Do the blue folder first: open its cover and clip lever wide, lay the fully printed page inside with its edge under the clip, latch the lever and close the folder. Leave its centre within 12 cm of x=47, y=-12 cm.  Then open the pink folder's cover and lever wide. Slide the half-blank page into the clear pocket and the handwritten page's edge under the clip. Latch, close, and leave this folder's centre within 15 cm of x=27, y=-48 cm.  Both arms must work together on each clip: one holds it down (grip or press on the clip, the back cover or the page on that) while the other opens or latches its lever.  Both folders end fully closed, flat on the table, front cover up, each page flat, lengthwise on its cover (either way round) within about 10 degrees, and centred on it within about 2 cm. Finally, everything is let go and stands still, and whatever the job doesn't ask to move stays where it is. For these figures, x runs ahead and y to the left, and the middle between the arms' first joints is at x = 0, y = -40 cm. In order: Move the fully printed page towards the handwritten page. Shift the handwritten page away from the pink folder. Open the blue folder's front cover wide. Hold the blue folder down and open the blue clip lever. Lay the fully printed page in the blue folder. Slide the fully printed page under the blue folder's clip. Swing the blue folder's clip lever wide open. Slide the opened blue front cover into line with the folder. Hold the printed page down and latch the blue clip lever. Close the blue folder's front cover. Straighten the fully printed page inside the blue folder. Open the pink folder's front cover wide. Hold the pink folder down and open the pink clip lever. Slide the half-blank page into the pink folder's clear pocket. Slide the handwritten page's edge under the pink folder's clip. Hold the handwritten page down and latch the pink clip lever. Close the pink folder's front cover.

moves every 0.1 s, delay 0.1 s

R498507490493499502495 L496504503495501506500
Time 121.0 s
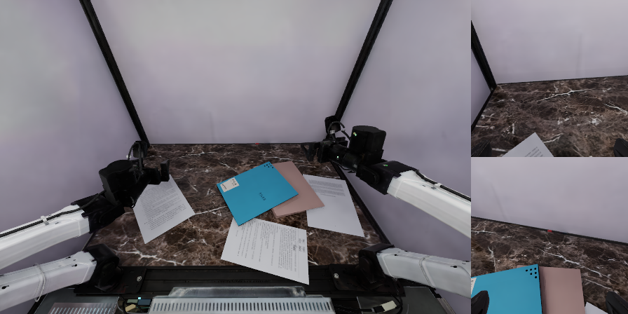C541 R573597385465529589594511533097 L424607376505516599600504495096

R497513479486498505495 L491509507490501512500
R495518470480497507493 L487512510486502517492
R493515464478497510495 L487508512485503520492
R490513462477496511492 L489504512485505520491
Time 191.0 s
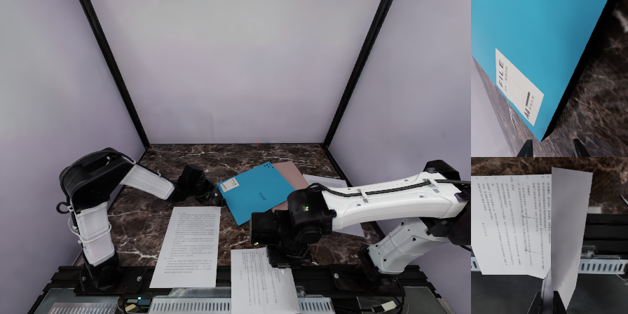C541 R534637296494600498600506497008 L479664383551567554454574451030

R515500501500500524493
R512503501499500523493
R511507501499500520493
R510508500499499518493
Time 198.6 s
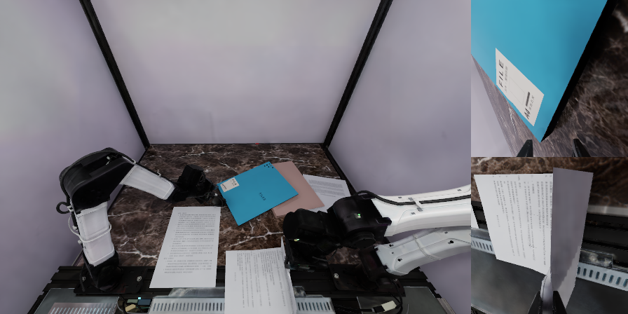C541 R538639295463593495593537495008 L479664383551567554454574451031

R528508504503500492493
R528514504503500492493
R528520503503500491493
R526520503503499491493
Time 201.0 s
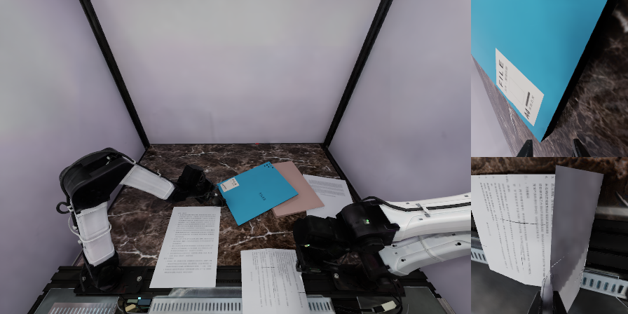C541 R547645295467594496594532495008 L479664383551567554454574451031

R511493504503499498493
R503485504503499503493
R491485504503499512493
R481486504503499519493
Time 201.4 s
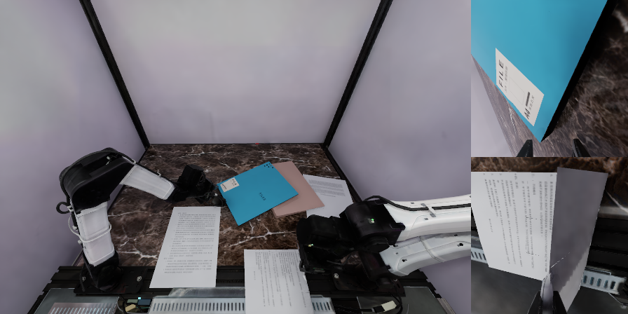C541 R549644295468595496595532495008 L479664383551567554454574451031

R473489504503499524493
R470494503502500526493
R467495503502500526493
R463493503501500528493
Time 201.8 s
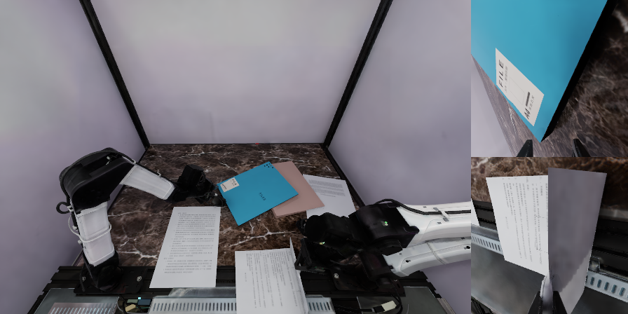C541 R544643295450586497586550495008 L479664383551567554454574451031

R460489503501500528493
R458487503501500528493
R466485502501500526493
R475485502501500524493
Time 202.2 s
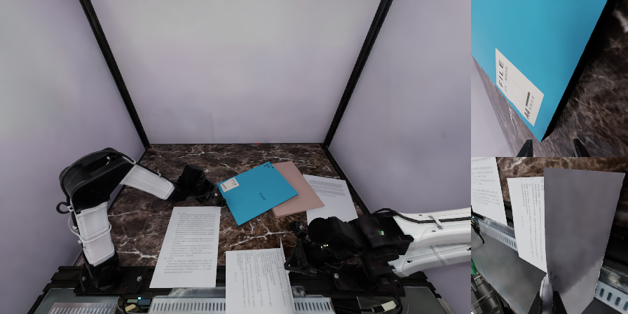C541 R536644295433574497574567496008 L479664383551567554454574451031

R491485502501500518493
R501485502501500513493
R507487503500500508493
R510493502500500504493
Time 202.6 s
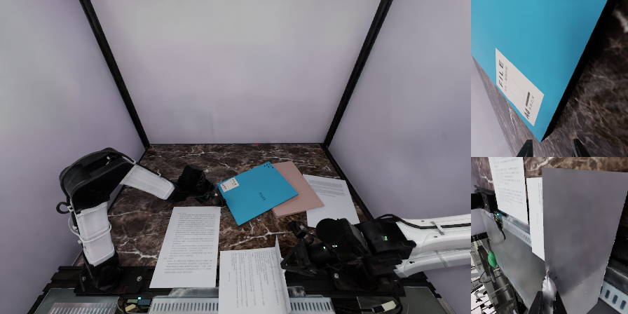C541 R534641295422562498563578496008 L479664383551567554454574451031

R513502501
R511506500
R510507500
R500500500500500500493
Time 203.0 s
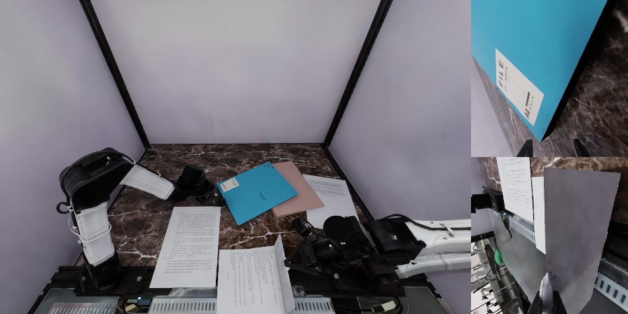C541 R537640296421561498561579495008 L479664383551567554454574451031

hold
R497497500
R495495501
R495495501
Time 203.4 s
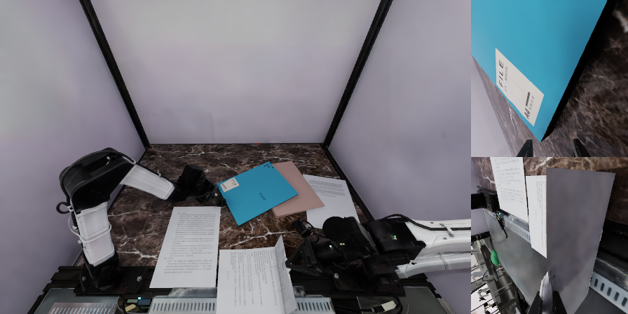C541 R538641296422563497563578494008 L479664383551567554454574451031

R495495501
R495495501
R495494501501500503493
R495495501501500503493
R496495501
R496495501
R497497500
R499498500
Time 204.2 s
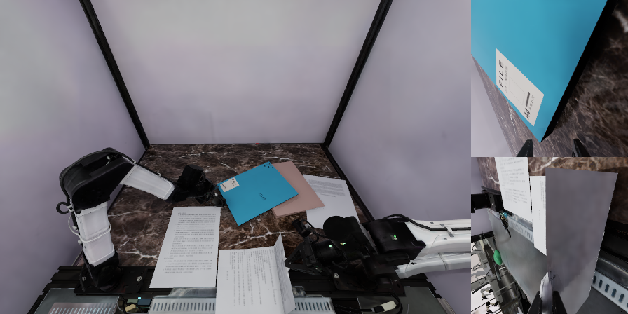C541 R537640296421561497561579494008 L479664383551567554454574451031

hold
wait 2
R501505501500500498493
R502510501501500497493
R505514501501500494493
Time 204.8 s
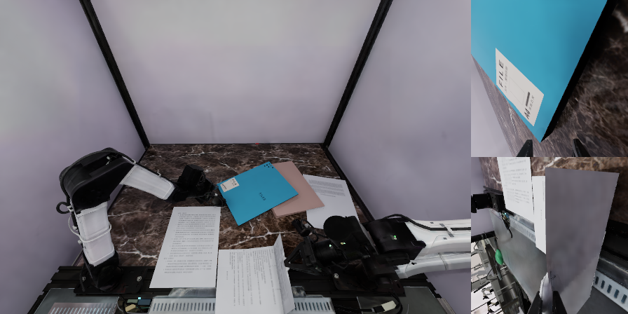C541 R536640296420561497561579494008 L479664383551567554454574451031

R508517502502500491493
R514518502502500487493
R520519502502500483493
R525518502502500481493
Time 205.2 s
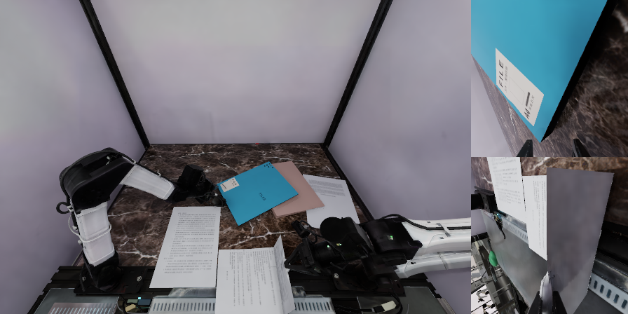C541 R538643296424565497565575494008 L479664383551567554454574451031

R527514502502500480493
R531518502502499477493
R534523502502499474493
R538530502502499471493
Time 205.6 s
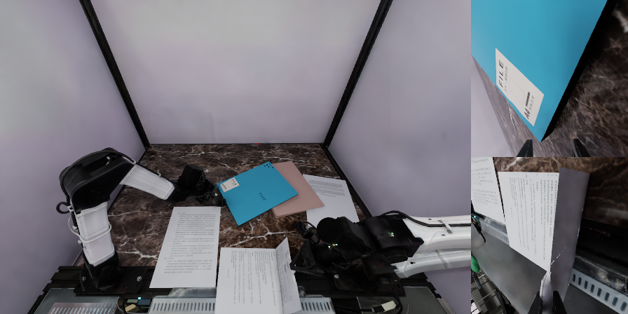C541 R542645295434575497575566494008 L479664383551567554454574451031

R544537502502499467493
R549545503502500463493
R554551502503500461493
R555551502503500463493
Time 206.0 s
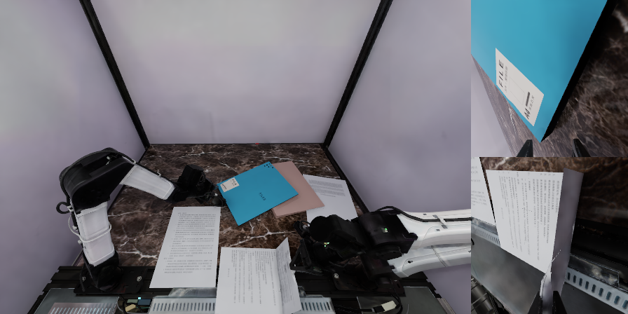C541 R542645296441580496580559494008 L479664383551567554454574451031

R557551502503500466493
R560551502503500467493
R561551502503500467493
R561551502503500467493
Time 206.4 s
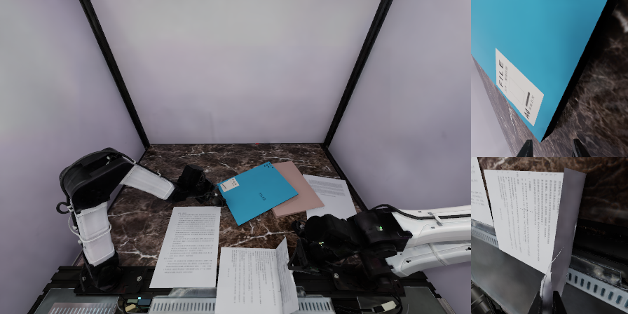C541 R540645296443582496582557495008 L479664383551567554454574451031

R561551502503500467493
R561551502503500467493
R561551502503500467493
R561551502503500467493
R561551502503500467493
R561551502503500467493
R561551502503500467493
R561551502503500467493
R500500500500500500493
hold
R502501500
R505504500500500497493
R506505500500500496493
R506505500500500496493
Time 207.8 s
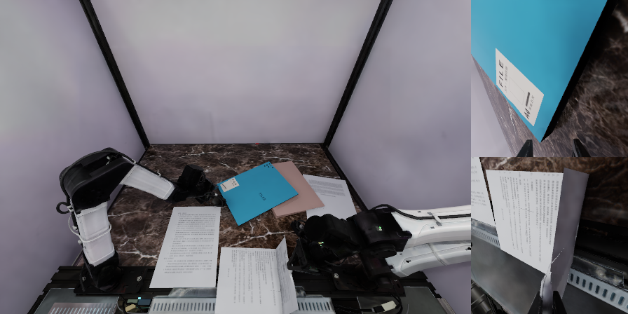C541 R540644296442581496581558495008 L479664383551567554454574451031

R506505500500500496493
R506505500500500496493
R506505500500500496493
R506504500500500497493
R505503500500500497493
R505502500500500497515
R505502500500500497515
R503501500500500498513
R497496501
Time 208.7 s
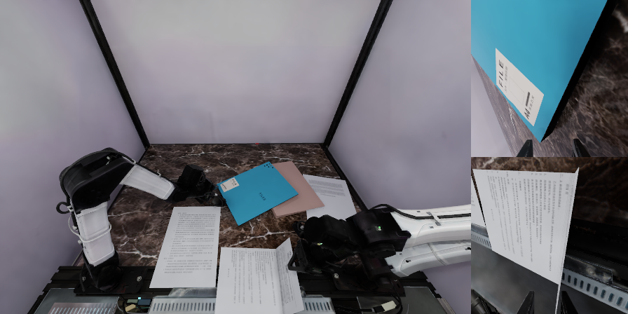C541 R543646295447585496585553494021 L479664383551567554454574451031

R492492501501500505500
R491491501501500506500
R496494502501500504500
R503497502502500501500
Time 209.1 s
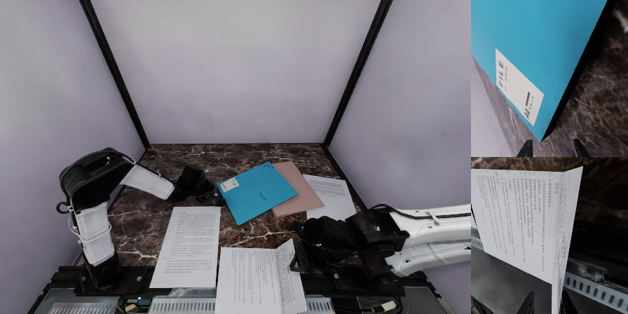C541 R544647295449586496586551494021 L479664383551567554454574451031

R509500502502500498500
R516505502503500495500
R521511502503500490500
R525515502502500487500
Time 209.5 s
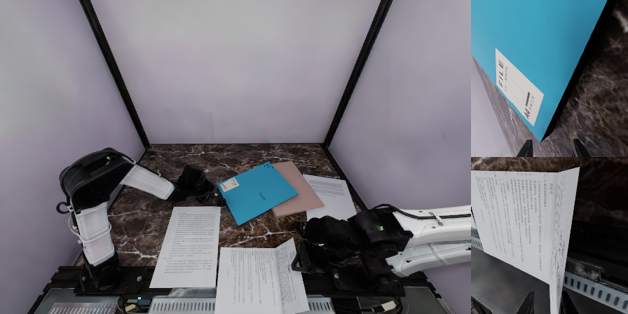C541 R546647296450587497587550494021 L479664383551567554454574451031

R528521501502500482500
R530525501501499479500
R531529501501499477500
R530529501501499476500
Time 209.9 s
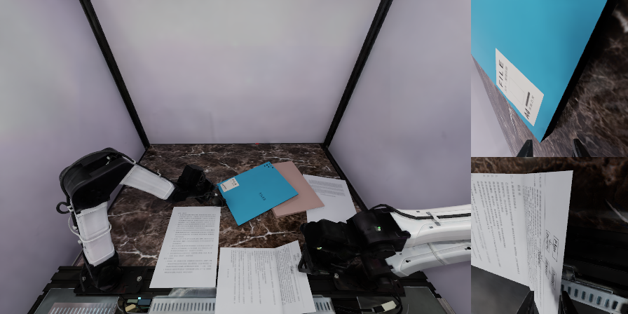C541 R552651296463593497593537495021 L479664383551567554454574451031

R531526501501499476500
R533523501501499475500
R533508503502499477500
R532495506502499479500
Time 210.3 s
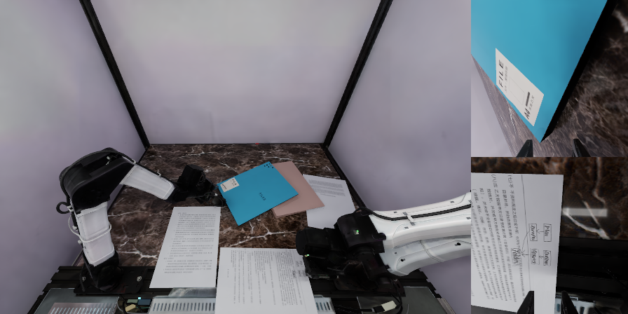C541 R560659296486599497599513495021 L479664383551567554454574451031

R524474512502499487500
R519463517501500491500
R517466528501498494500
R516473536501496495500
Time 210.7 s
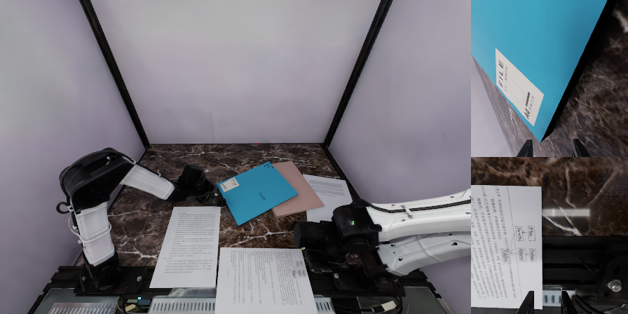C541 R562652299494600498600505494021 L479664383551567554454574451031

R516484535501493495500
R513491536501490495495
R508496538500488496495
R505498542500488497500
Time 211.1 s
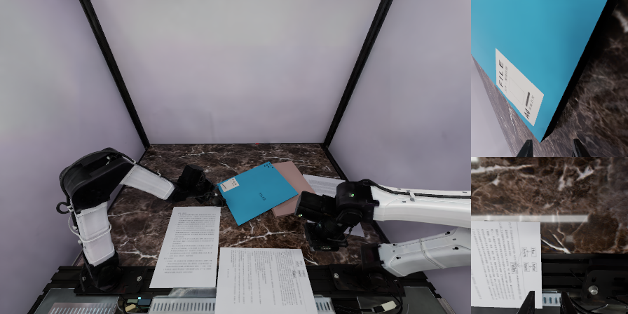C541 R564646311495600499600505495019 L479664383551567554454574451031

R503499544500488499500
R499499544501487501500
R497499545502488502500
R495499546502488502500
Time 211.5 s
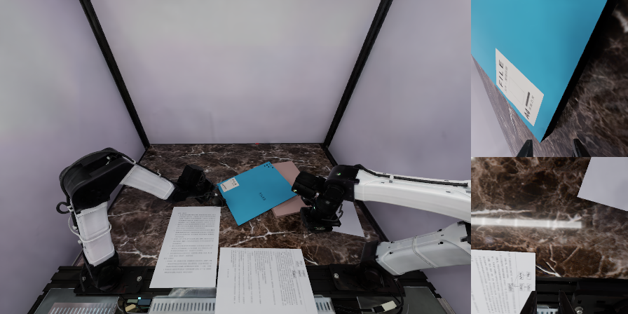C541 R565646325497600498600503500017 L479664383551567554454574451031

R494500546502488502500
R494500546502489503500
R494500546502489503494
R494500546502490503494
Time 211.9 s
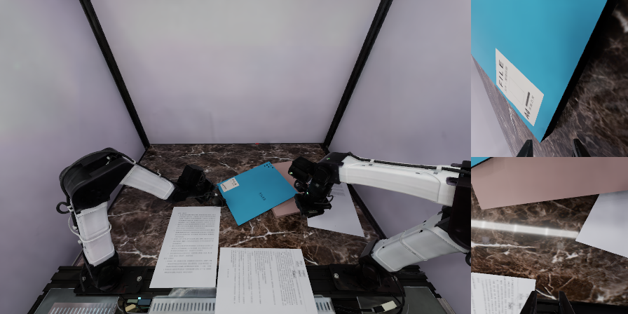C541 R564646339496600499600505508016 L479664383551567554454574451031

R493500546503490503500
R494501546503491503500
R495501546503491503500
R495500546502491503500
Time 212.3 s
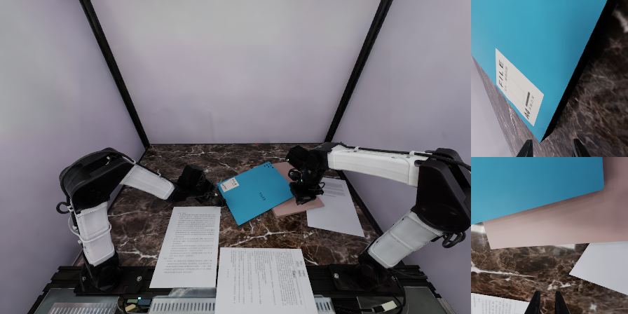C541 R563646354494600502599506515012 L479664383551567554454574451031

R494500546502491502500
R494500546502491502500
R495501544502492502500
R496502544502492502500
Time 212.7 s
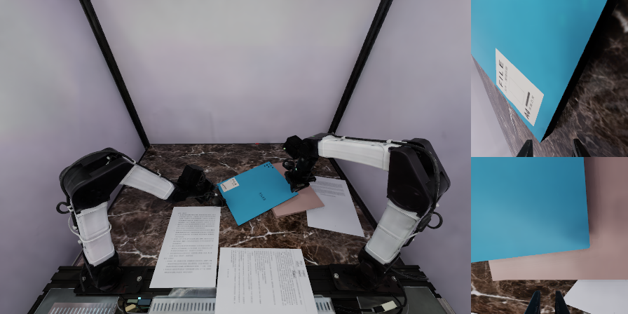C541 R561646369493600505597506522012 L479664383551567554454574451031

R497502544502493502500
R496502544502492502500
R497502543502493501495
R497502542501492500495
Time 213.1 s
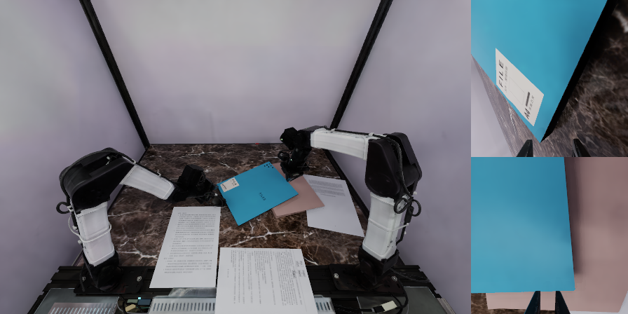C541 R559646384491599509596506528010 L479664383551567554454574451031

R498503540500493500500
R499505540500493500500
R501508538500493499500
R502509535500494499500
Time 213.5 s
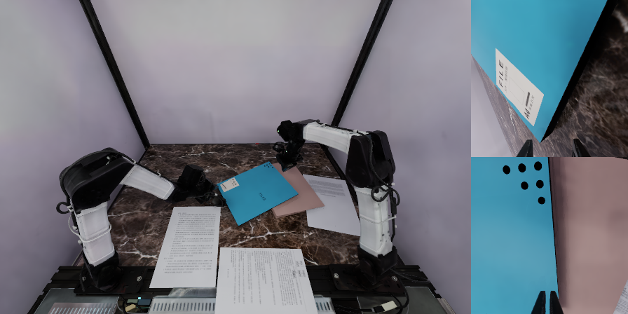C541 R557646400490599512594505534004 L479664383551567554454574451031

R502508523499495499500
R502507518498495499496
R503506515498496499500
R503505517499497499500
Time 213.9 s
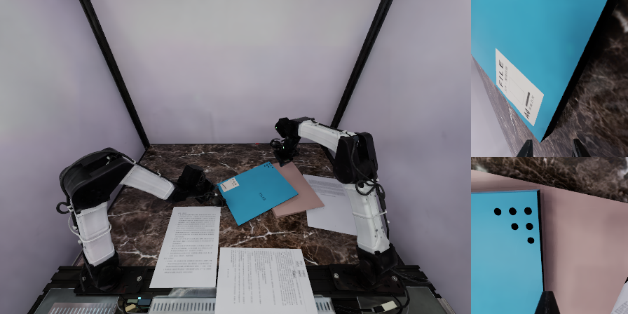C541 R556648409490599514592504539000 L479664383551567554454574451031

R504507514499498499500
R505508509498498499500
R504507507498498499500
R504505507
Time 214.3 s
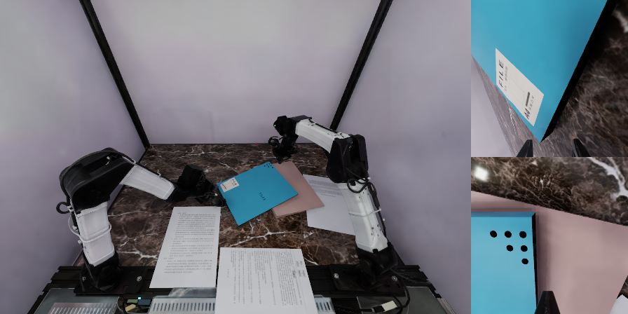C541 R556649414490598515591503541000 L479664383551567554454574451031

R504505507
R505506507498499499500
R505507506
R505506502
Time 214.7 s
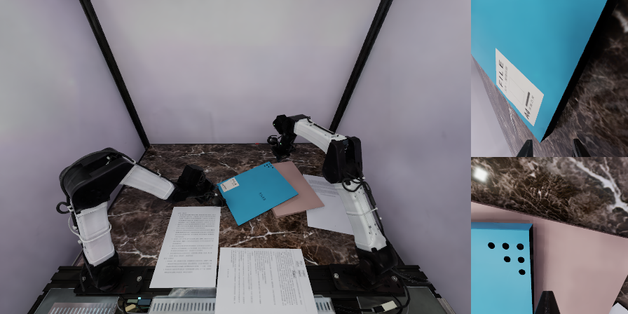C541 R555649418490598516590502543000 L479664383551567554454574451031

R505505500
R506504498
R506503499
R506504499
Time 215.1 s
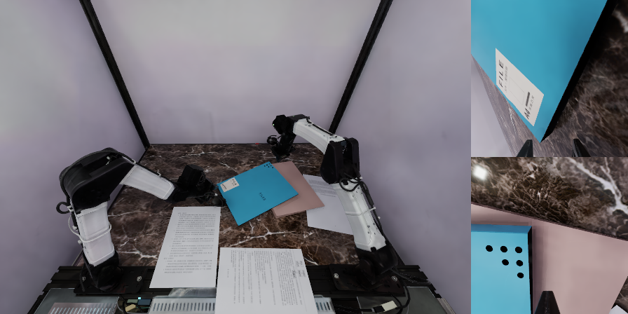C541 R555650418490598515590502543000 L479664383551567554454574451031

R505505499
R505505499
R503505499
R501503499
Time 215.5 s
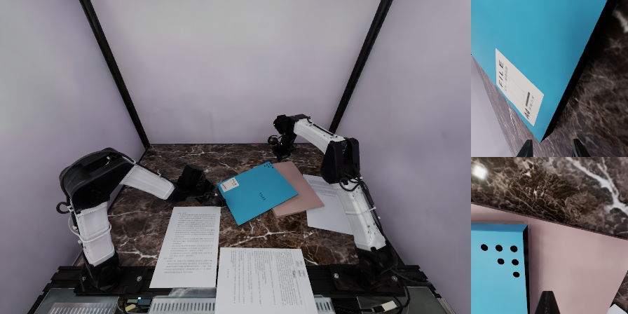C541 R556650418491599514590502543000 L479664383551567554454574451031

hold
hold
R499497500
R499498501
R499498501
R499498501
R499498501
R499498501
R499498501
R499498501
R499498501
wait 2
L500502500
L500504500
L500506500
L500508500
L500511500
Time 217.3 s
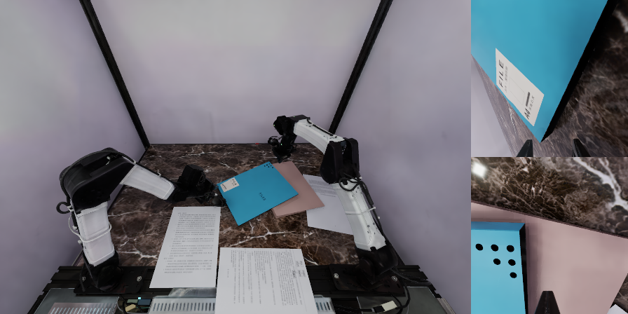C541 R557651418491599513590502543000 L479664383551567554454574451031

L500512500
L499512499
L499511499
L499511499
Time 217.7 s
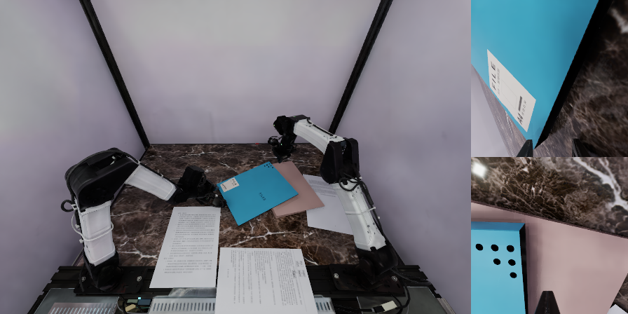C541 R557651418491599513590502543000 L479666384551567554454574451031

L498512498
L498511498
L497510497
L497510496
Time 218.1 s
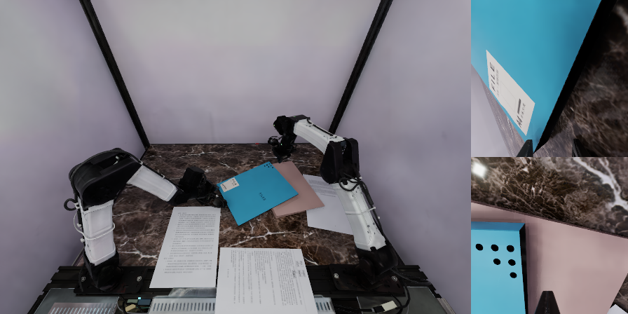C541 R557651418491599513590502543000 L479667384552566555455575452031

L496510496
L496510496
L496510496
L500500500500500500500
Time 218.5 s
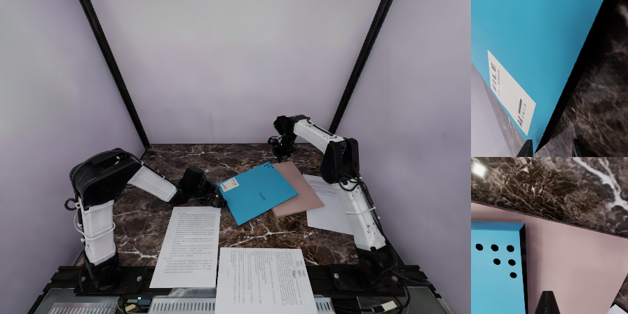C541 R557651418491599513590502543000 L480666385552565555455576453031

hold
hold
hold
R498508500 L502497500498500501500
R496516499501500502500 L504493500497500502500
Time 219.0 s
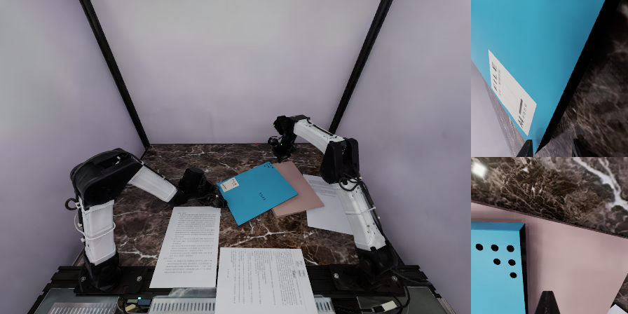C541 R557651418491599513590502543000 L480666385552565556456576453031

R496517498 L504493500497500502500
R497518496 L506493501497500502500
R495508501502500502500 L507493501
R494505502503500503500 L508492501
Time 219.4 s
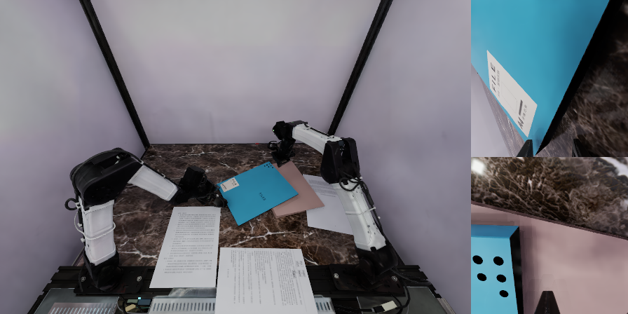C541 R557658418492599512590502543000 L480667385551566554454575452031

R494504499502500503500 L508492501
R493504496 L510492503
R491501495 L512492504
R491497495 L512492505
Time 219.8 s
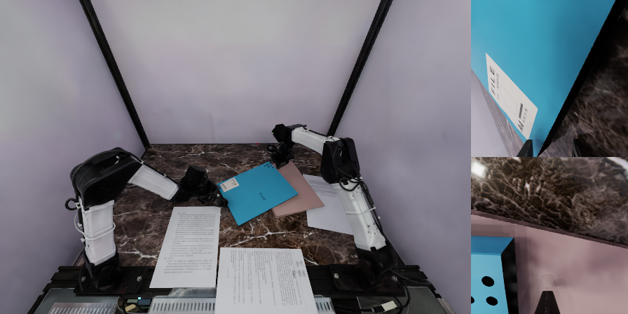C541 R557662418491599513590503543000 L481667385551568553453574451031

R489495494 L511492505
R488495493 L508492506
R489494493 L507492505
R491494493 L506492505
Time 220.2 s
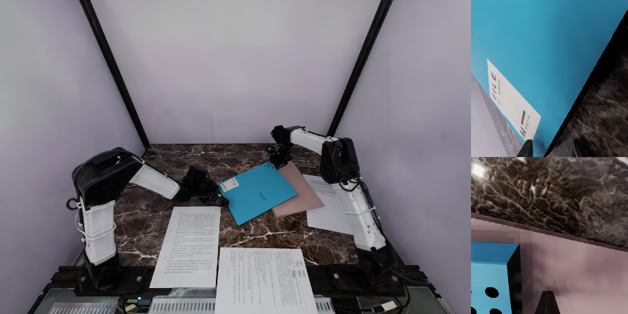C541 R555664418490599514590503543000 L482667385551568553453573451031

R494493493 L507492505
R495493494 L506492505
R496492494 L505493505
R496492494 L502494504
